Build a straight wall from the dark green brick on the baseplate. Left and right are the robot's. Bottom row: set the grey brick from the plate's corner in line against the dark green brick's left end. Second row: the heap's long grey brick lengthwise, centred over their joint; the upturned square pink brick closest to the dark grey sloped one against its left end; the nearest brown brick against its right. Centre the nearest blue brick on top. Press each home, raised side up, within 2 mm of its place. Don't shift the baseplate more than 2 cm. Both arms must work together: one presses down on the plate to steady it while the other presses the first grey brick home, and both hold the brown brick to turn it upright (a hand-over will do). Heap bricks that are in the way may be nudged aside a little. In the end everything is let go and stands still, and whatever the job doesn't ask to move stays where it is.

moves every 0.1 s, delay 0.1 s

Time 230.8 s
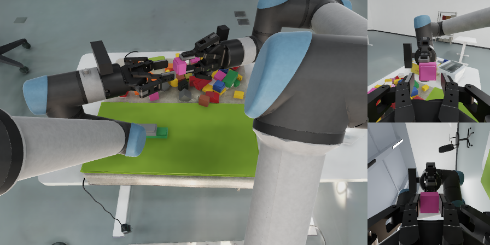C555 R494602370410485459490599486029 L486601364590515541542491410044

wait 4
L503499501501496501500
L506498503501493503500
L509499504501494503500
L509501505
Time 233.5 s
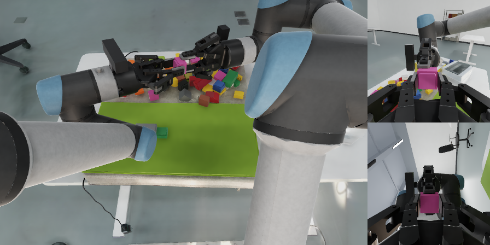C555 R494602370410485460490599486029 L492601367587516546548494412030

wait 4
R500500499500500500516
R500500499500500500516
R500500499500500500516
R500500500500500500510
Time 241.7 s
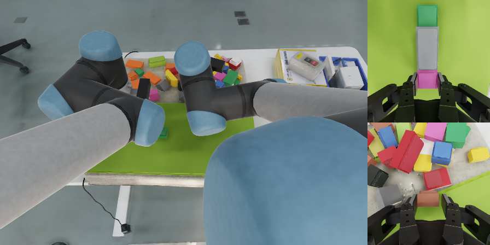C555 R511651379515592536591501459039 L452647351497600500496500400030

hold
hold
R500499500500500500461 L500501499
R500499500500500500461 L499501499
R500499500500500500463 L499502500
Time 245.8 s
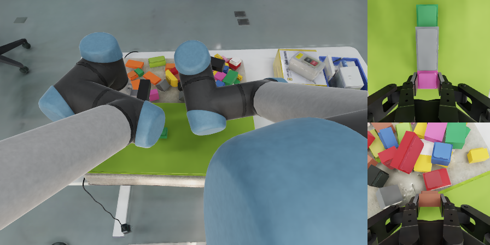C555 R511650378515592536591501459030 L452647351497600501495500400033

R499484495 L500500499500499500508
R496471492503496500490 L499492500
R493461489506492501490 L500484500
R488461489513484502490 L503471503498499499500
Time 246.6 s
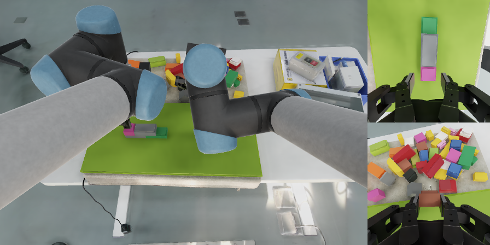C555 R505630374498581559599511489030 L456635353500600490503490401044

R481475492522473503490 L533458531477480492500
R481476491522473503490 L532459531477480492500
R482475492521473503490 L532459531478480492500
R481476491521473503490 L532459532478479492500
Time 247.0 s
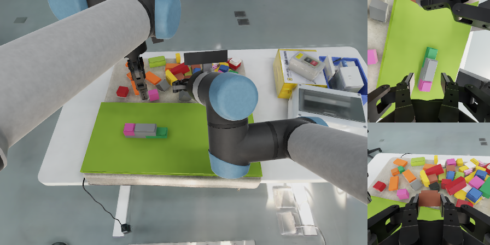C555 R498620372472561574596512527030 L469620363514592463524461411044

R481477491521473502490 L532458532478479492500
R486484493516480502490 L531462529477480493500
R491491495510486501490 L530465527477480492500
R496499497504494501490 L525484513486487495500
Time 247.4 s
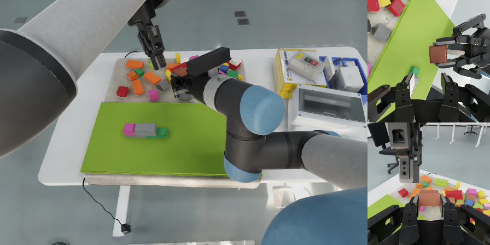C555 R492611369448541575583504556030 L481606374534576445540435435044

R498503498 L519500500494494497500
R500505499 L511509492
R500506499 L506505494
R500505499 L502500497
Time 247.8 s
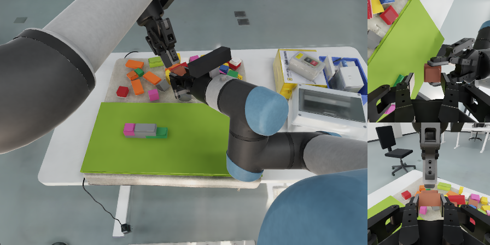C555 R491610369445539574581502559030 L487606374540569440543428445044

R500504499 L501498499
L501496500
L501496500
L501497500
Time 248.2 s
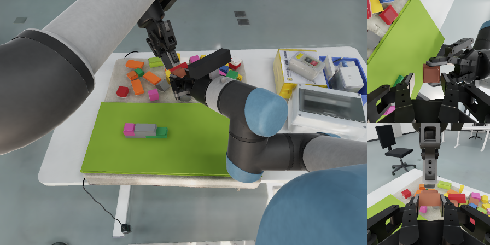C555 R491611369445539574581503559030 L488607374540569440543428445044

L500496500
L500497500
L500498500
hold
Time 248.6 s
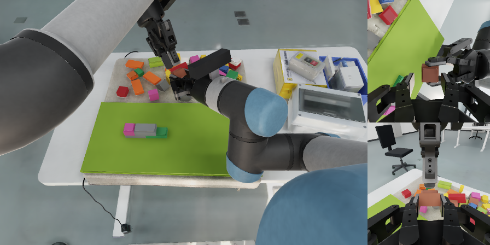C555 R491611369445539574581503559030 L488606374541569441542428445044

hold
L502501497501500501500
L505503493
L506506491
L505507492
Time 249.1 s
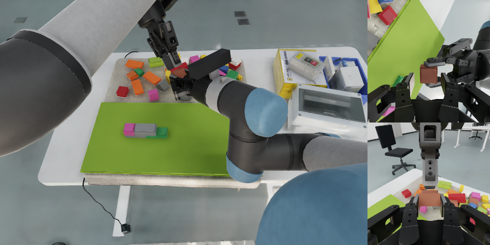C555 R491611369445539574581503559030 L489606372540570441543429444044

L505508493
L505509493
L504507495501500500494
L502504496501500500494
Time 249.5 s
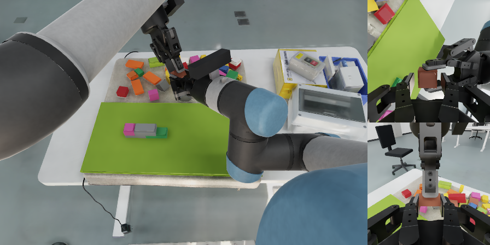C555 R491611369445539574581503559030 L490609370540570442543429444044

L501501498500500500495
hold
hold
L500502500
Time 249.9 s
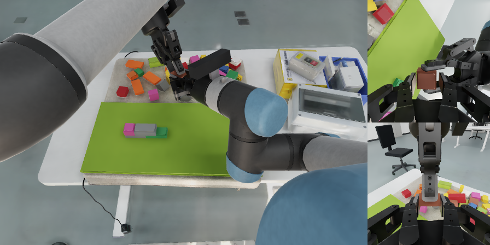C555 R491611369445539574581503559030 L491609369540571442543429444038

L500502500
L500502500
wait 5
L500501500500500500493
L500501500500500500493
L500501500500500500494
hold
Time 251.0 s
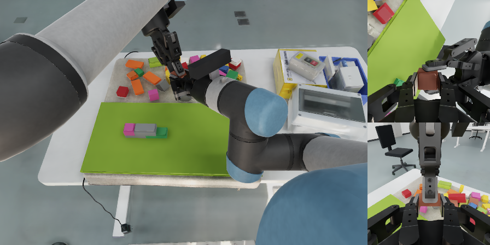C555 R491611369445539574581503559030 L491610369540571442543429444031

L500500500500500500469
L500500500500500500469
L500500500500500500470
L500500500500500500470
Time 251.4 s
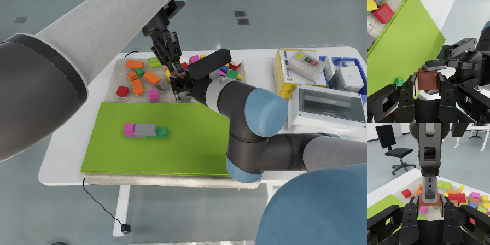C555 R491611369445539574581503559030 L491610369540571442543429444030

L500500500500500500470
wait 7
R500499500500500500516
R500499500500500500516
R500500500500500500516
R500499500500500500510
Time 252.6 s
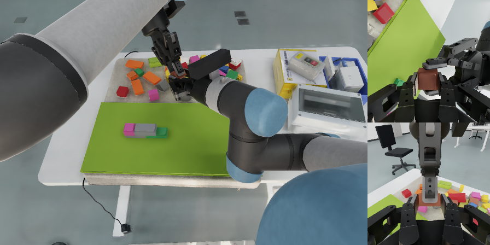C555 R491611369445539574581503559041 L491610369540571442543429444030

hold
hold
R504496494 L497495504
R509493489 L495491507
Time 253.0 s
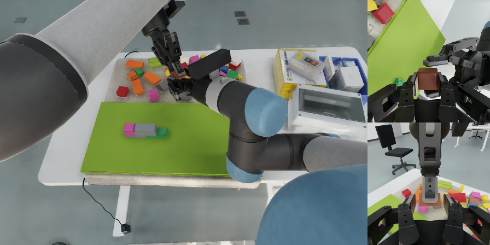C555 R491611369445539574581503559046 L491610369540571442543429444030

R519494487495504500500 L490496503507505502490
R526497489490509499500 L487505495513511504490
R531504499482516499500 L485518484521517506490
R532509507478519498500 L487525477524520507490
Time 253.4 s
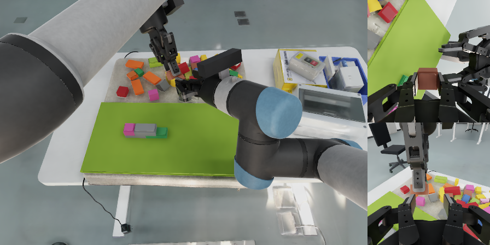C555 R498610365450546574585507553046 L487610369533577446540437434030

R532515517475521499500 L488529472527522507490
R531517520475521498500 L488528473527522507490
R526518522475522499493 L488528473527522507490
R520517521475522498493 L489528474526521508490
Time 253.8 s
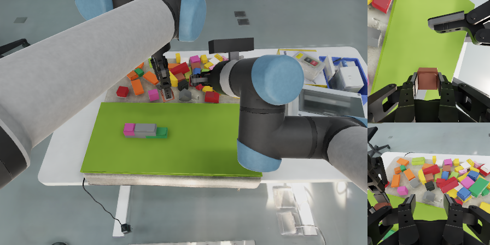C555 R510615370470568567595518525046 L483622360514594468522465409030

R516517522476522499494 L490528475526521508490
R514518523475522498500 L491526478525521507490
R514520525475522499500 L494526485516514504490
R513520526475521498500 L497525492507506501490
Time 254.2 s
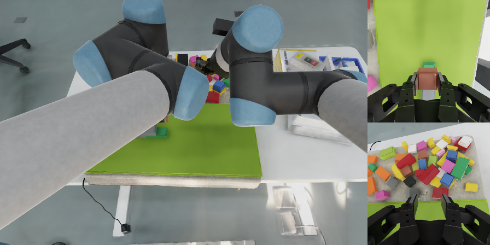C555 R517622379489589545597519487039 L478634350499600499496499400030

R513521527475521499500 L499519498
R512521528475521498500 L499513499
R512522527475522498500 L500505500
R511522525475522498500
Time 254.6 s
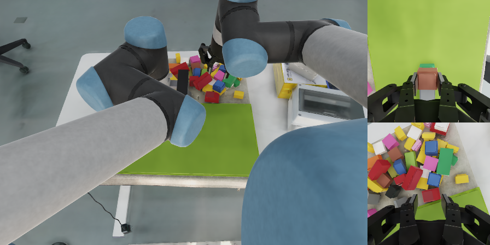C555 R521628388497598520591511460039 L478640349500600499496499400030

R508524518482515499500
R506527513490508500500
R503523506497502500500
R502517503
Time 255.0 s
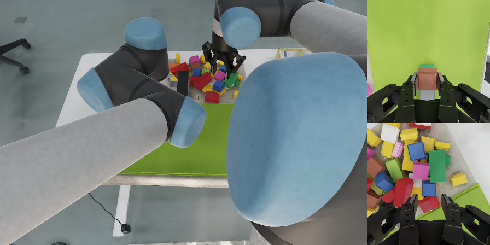C555 R524637394500600500583500444039 L478640349500600500496500400030

R500508501
R500505500
R500502500
R500502499
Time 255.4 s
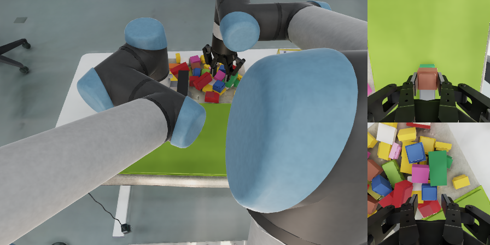C555 R525639395500600500582500443039 L478640349500600500496500400030

R500502499
R500502499
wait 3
R500506500 L498502500
R500510500 L497504500
R500512500 L497505500
R500511500 L498505500
R499510500500501500500 L498505500
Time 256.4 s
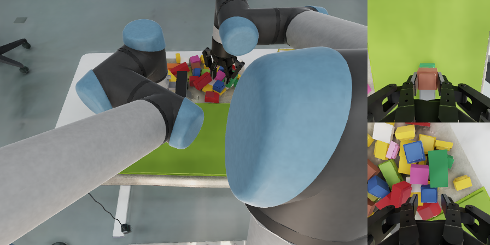C555 R525643395500600500582500443039 L478641349500600500496500400030

R499507500 L499504500
R500506499 L499505500
R500506499 L500505500
R500507499 L500506500
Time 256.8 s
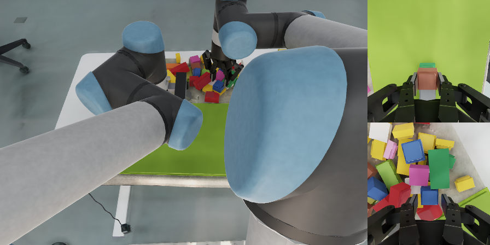C555 R525645395500600500582500442039 L477642350500600500496500400030

R500507500 L500506500
R500506500 L500506500
R500505500 L500505500
R500504500 L500504500
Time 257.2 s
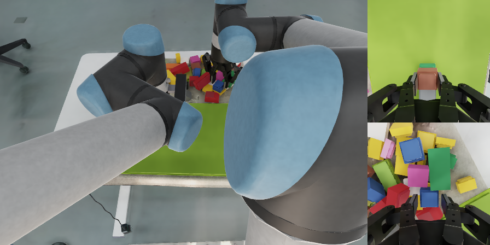C555 R525647395500600500582500442039 L477643350500600500496500400030

R500504500 L499504500
R500504500 L499504500
R500504500 L499504500
R500504500 L500504500
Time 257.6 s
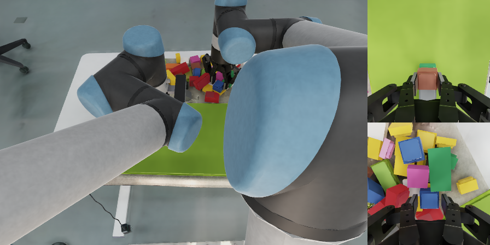C555 R525648395500600500582500442039 L477644350500600500496500400030

R500504500 L500504500
R500503500 L499504500
R500503500 L499504499
R500503500 L499504499
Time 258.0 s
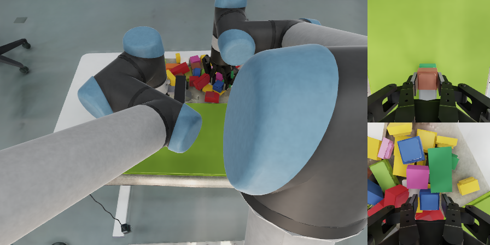C555 R525649395500600500582500442039 L477645350500600500496500400030

R500503499 L499505500
R500502499 L499504500
L500504500
L500504499
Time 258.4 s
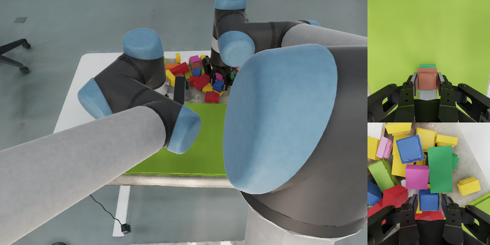C555 R525650395500600500582500442039 L476646350500600500496500400030

L500504500
L500504500
L500504500
L500503500
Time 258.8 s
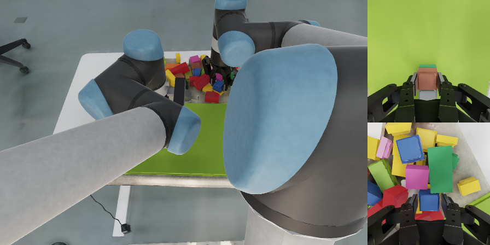C555 R525650395500600500582500442039 L476646350500600500496500400030

L500503500
L500502500
L500502500
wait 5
R500500500500500500461 L500501500
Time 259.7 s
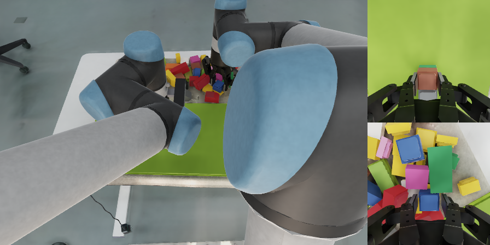C555 R525650395500600500582500442039 L476647350500600500496500400030

R500499500500500500461 L499501500
R500499500500500500463
R500500500500500500470 L499501499
R500499501500500500470 L500502499
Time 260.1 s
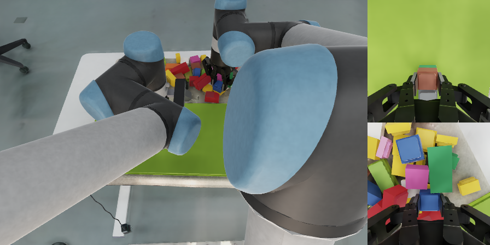C555 R525650395500600500582500442030 L476647350500600500496500400030

R500499501500500500470 L500502500
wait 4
L499501500
hold
L499502499
L500502499
L500502499
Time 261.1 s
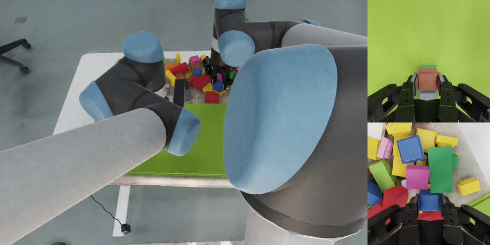C555 R525650395500600500582500442030 L476648350500600500496500400030

hold
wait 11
L499501499500500501514
L499501499500500501514
R500495500 L500501499500500501514
